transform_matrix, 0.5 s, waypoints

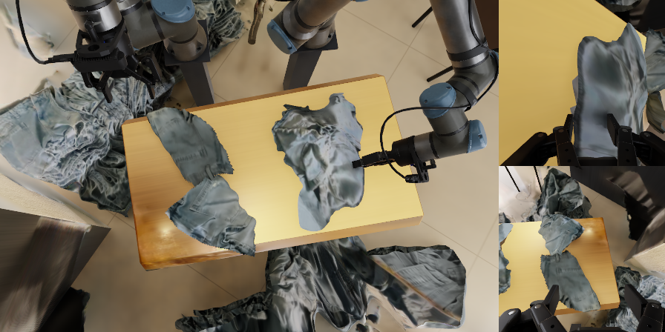R 371 -298 979, 48 -2 -88, -1 -100 2, 88. L 521 284 663, 5 -71 -71, 5 -70 71, 51. Camera 666 -75 1666, -17 2 -98, 11 99 0
right matrix: 0.879 -0.006 0.477 0.371 0.002 -1.000 -0.018 -0.298 0.477 0.017 -0.879 0.979; gripper: 0.088
left matrix: 0.997 0.054 0.050 0.521 0.074 -0.705 -0.706 0.284 -0.003 0.707 -0.707 0.663; gripper: 0.051

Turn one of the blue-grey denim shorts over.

left matrix: 0.997 0.055 0.051 0.522 0.074 -0.705 -0.706 0.278 -0.003 0.707 -0.707 0.662; gripper: 0.040
